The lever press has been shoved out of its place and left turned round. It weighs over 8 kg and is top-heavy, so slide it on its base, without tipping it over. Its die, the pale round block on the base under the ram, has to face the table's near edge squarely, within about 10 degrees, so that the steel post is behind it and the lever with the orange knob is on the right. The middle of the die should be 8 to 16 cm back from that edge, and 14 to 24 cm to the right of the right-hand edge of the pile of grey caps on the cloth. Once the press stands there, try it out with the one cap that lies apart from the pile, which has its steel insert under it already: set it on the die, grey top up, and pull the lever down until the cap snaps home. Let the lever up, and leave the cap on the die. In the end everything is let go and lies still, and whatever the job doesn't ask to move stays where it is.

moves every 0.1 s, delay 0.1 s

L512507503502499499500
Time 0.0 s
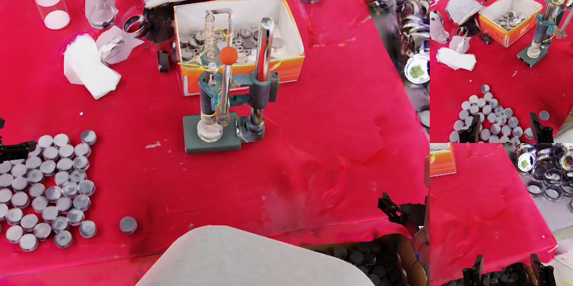C556 R590711363508561579600498492070e576701238 L420678374546560566582500443071e396678259

L524514507503498498500
L542524510505498497500
L552529513506497496500e533529493
L560531513507498495500e537528491
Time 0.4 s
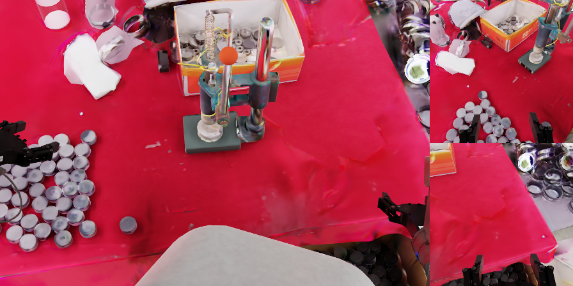C556 R590711363508561579600498492070e576701238 L432686378544554572585501447071e403685258

L560532512507498495500
L561532512506498495500
L561532513506498495500
L561531515507498495500
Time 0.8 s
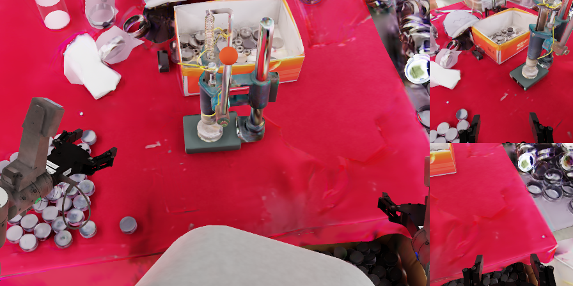C556 R590711363508561579600498492070e576701238 L456700385542543580588503452071e421695254

L559533515506498494500
L558533519506498494500
L556533523506497495500
L553531530506497495500
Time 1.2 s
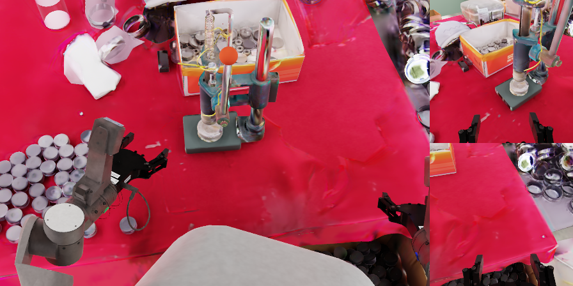C556 R590711363508561579600498492070e576701238 L475711392541533585590502456071e433700256

L550529536506498495500
L538522533504498497500e513507533
L528516526503498498500e503504529
L514507514
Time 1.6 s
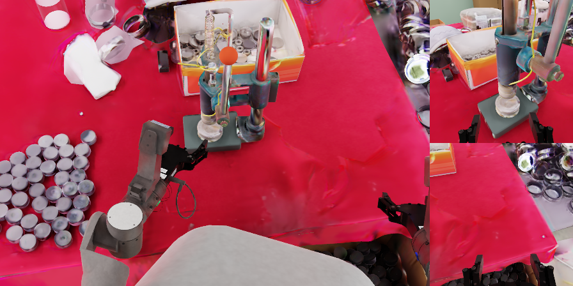C556 R590711363508561579600498492070e576701238 L490720404539525589592500460071e442703265

L506504504
hold
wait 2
L504501507
L507504513
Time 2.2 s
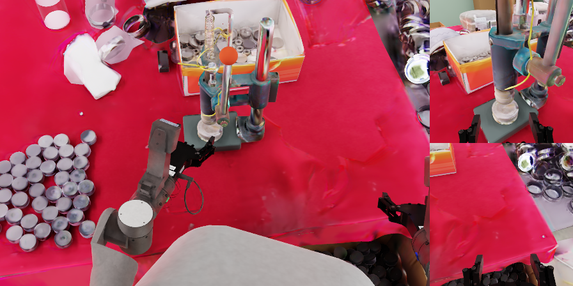C556 R590711363508561579600498492070e576701238 L492722406539525589592501460071e442703271

L511506522500501499500
L514508528e499499533
L515507531e499498537
L515507531
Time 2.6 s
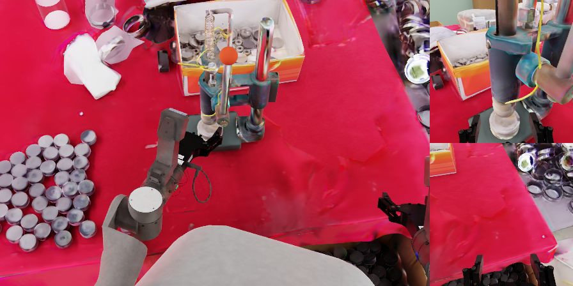C556 R590711363508561579600498492070e576701238 L497725417540524589591500459071e444703280

L512506525
L510505519
L505503510e498497513
L503500503e495498506
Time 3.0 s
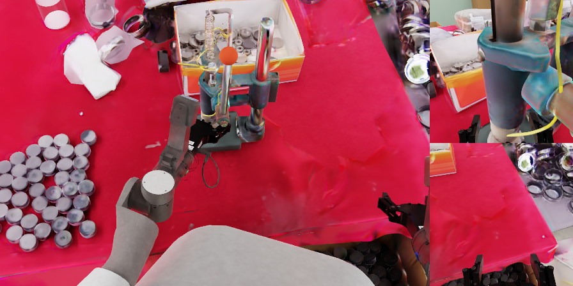C556 R590711363508561579600498492070e576701238 L500727423540524589591499459071e445702288

hold
hold
hold
hold
L500500500500501500460
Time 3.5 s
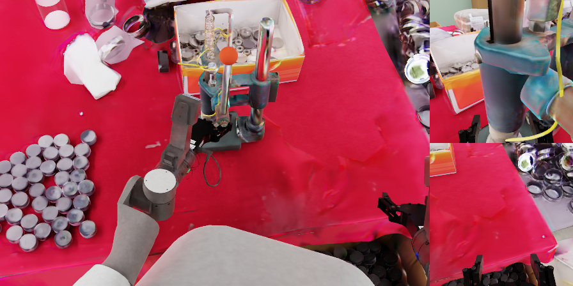C556 R590711363508561579600498492070e576701238 L501726423540524589591500459071e445702289

L500500500500501500460
L500500500500500500460
L500500500500500500460
L501500500500500500462
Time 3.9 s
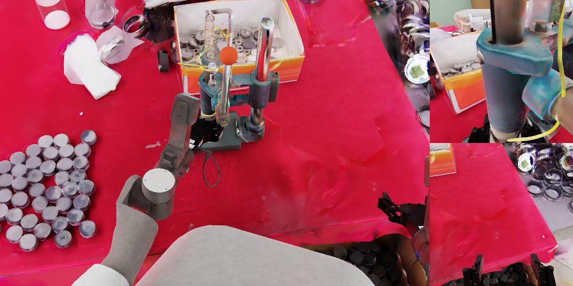C556 R590711363508561579600498492070e576701238 L500726423540524588591500459039e444702289

L501500500500500500462
L501500500500501500462
L495500501
L490500502
L480500502
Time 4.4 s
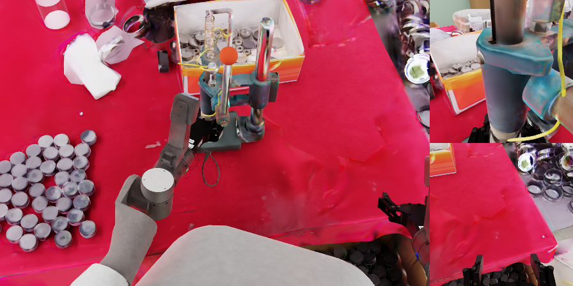C556 R590711363508561579600498492070e576701238 L500726423542524588590500457039e443702289

L471500503
L466500503501497501490
L500500500500500500490
L500500500500500500490
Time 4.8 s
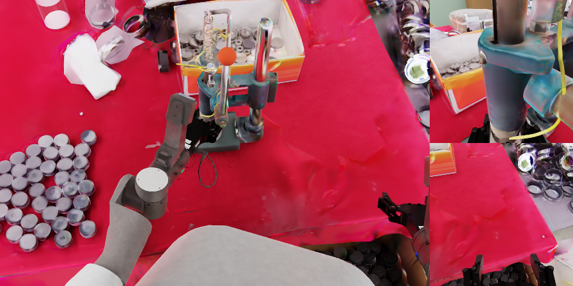C556 R590711363508561579600498492070e576701238 L500726423544524587589499455039e442702289

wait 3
L499501501
L496501501501500501490
L494501502
L491501502
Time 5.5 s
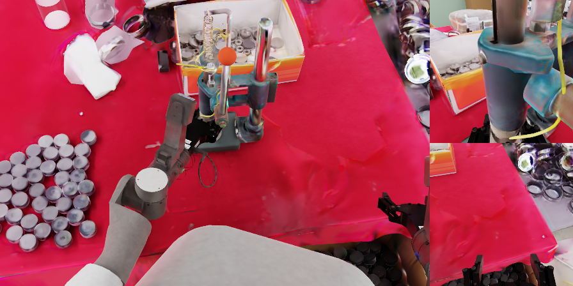C556 R590711363508561579600498492070e576701238 L500726423544524587589499455039e442701289

L488501503
L485501503
L481501504
L477501504e487498500
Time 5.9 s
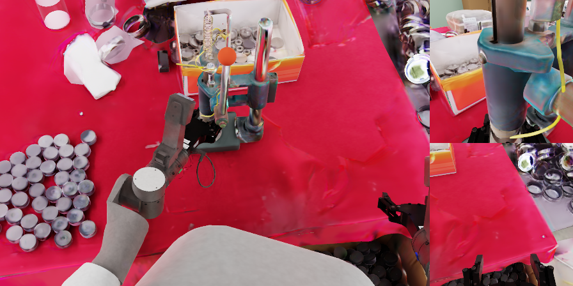C556 R590711363508561579600498492070e576701238 L500726422546524585588499453039e440701289

L474501504500497501490e486498500
L471501505500496502490
L471501505500496502490
L471501505501496502490
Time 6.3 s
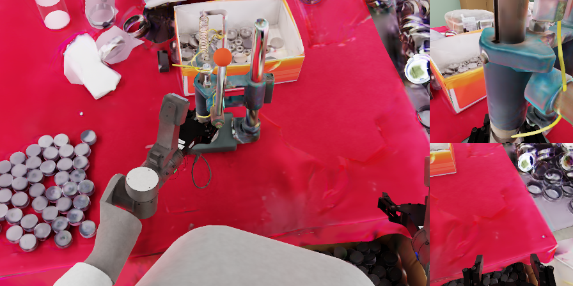C556 R590711363508561579600498492070e576701238 L497726422547524585587498451039e437701289

L470501505501496501490
L469502506500495501490
L470502506500495502490
L471501506500495502490
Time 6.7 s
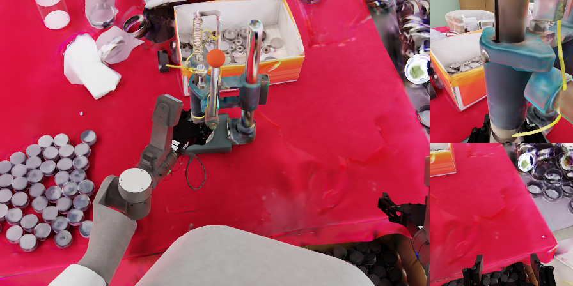C556 R590711363508561579600498492070e576701238 L495726421548524585587498451039e436701288

L473501507500495502490
L475501507500495502490
L477501507500495502490
L477501507501495502490
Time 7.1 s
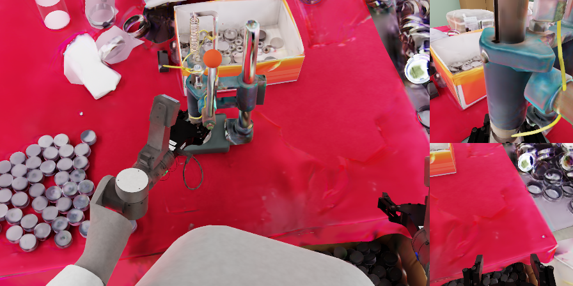C556 R590711363508561579600498492070e576701238 L494726421548524584587498451039e435701288

L477501507501495501490
L477502507501495501490
L477502507500495502490
L478502507500495502490
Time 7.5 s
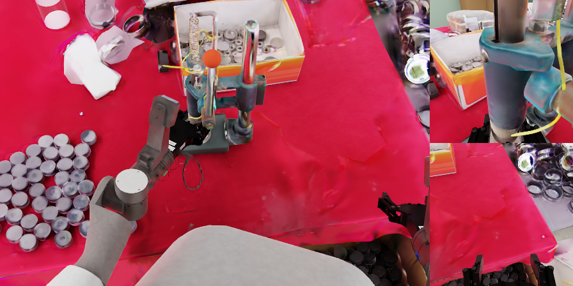C556 R590711363508561579600498492070e576701238 L494726421548523585587498451039e435701288

L478501507500495502490
L478501508500495502490
L478502508500495502490
L477502507500495502490
L475502507500495502490
L472501507500495502490
L468501507500495502490
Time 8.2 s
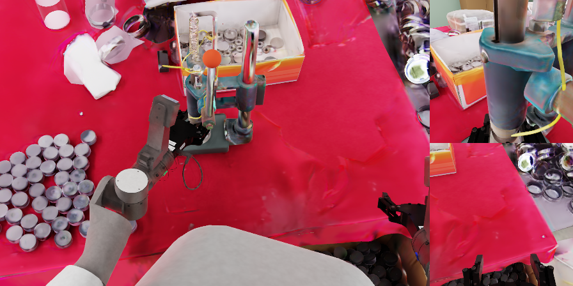C556 R590711363508561579600498492070e576701238 L493726421548524584587498451039e434701287

L465502507500495501490
L463502507501495502490
L462502507501495502490
L461502507500494502490
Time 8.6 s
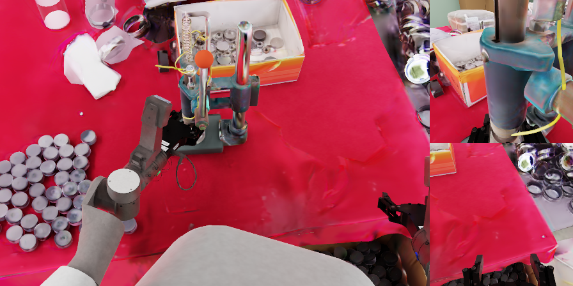C556 R590711363508561579600498492070e576701238 L489726420549523584587498450039e432700287

L460502507500494502490
L461502507500494502490
L460502506500494502490
L461502506500495502490
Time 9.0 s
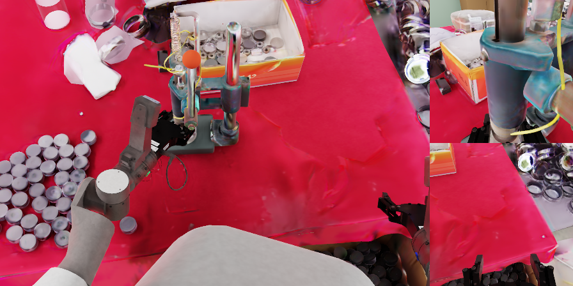C556 R590711363508561579600498492070e576701238 L483726420548523584587498451039e430700286

L461502506500495502490
L461502506500494502490
L462502506500494502490
L462502506500495502490
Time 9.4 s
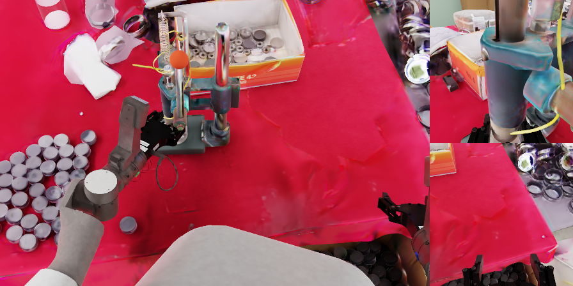C556 R590711363508561579600498492070e576701238 L479726420548523584587498451039e427699285

L462502506500495502490
L461502506500494502490
L461502505500494502490
L461502505500494503490
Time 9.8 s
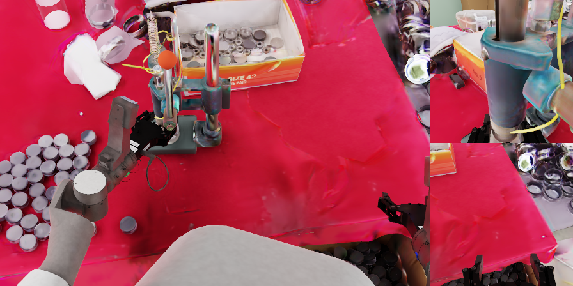C556 R590711363508561579600498492070e576701238 L474726420549523584587498451039e425699284

L462502505500495503490
L462502505500495502490
L462502505500495502490
L462502505500494502490
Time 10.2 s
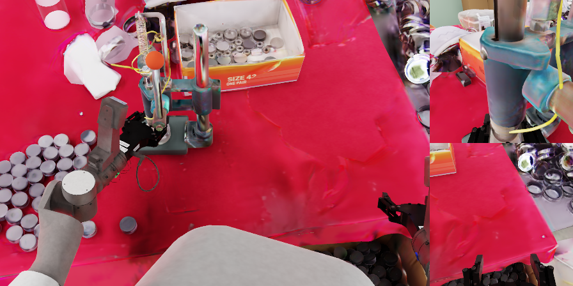C556 R590711363508561579600498492070e576701238 L469726420549523584587499450039e422698283

L463502505500494502490
L463502504500494502490
L464502503500495502490
L465502502499495502490
